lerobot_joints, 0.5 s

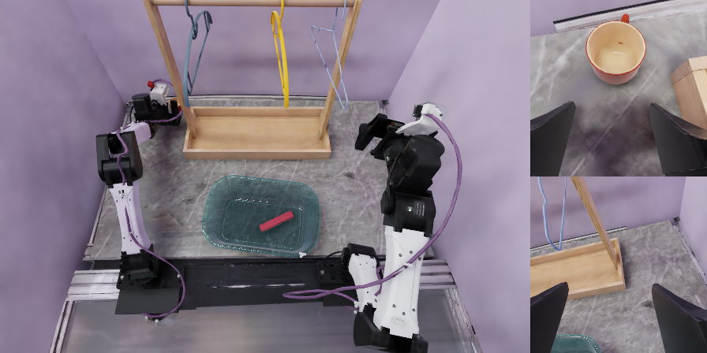R joints -13 40 64 -31 -6 13, 253 -331 393, 99 -10 -11, -13 -97 -22, 87. L joints 7 140 101 12 18 8, 647 335 43, 87 -20 -44, -22 -98 2, 79. Camera -195 -33 940, 51 -2 -86, -3 -100 1
{"right_j1.pos": -13.0, "right_j2.pos": 40.2, "right_j3.pos": 64.4, "right_j4.pos": -30.9, "right_j5.pos": -6.4, "right_j6.pos": 12.9, "right_grip.pos": 100, "left_j1.pos": 6.8, "left_j2.pos": 140.1, "left_j3.pos": 100.5, "left_j4.pos": 11.8, "left_j5.pos": 17.5, "left_j6.pos": 7.9, "left_grip.pos": 91}

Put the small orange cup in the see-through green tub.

{"right_j1.pos": -13.0, "right_j2.pos": 40.2, "right_j3.pos": 64.4, "right_j4.pos": -30.9, "right_j5.pos": -6.4, "right_j6.pos": 12.9, "right_grip.pos": 100, "left_j1.pos": 5.8, "left_j2.pos": 142.5, "left_j3.pos": 105.7, "left_j4.pos": 10.0, "left_j5.pos": 16.0, "left_j6.pos": 7.5, "left_grip.pos": 91}
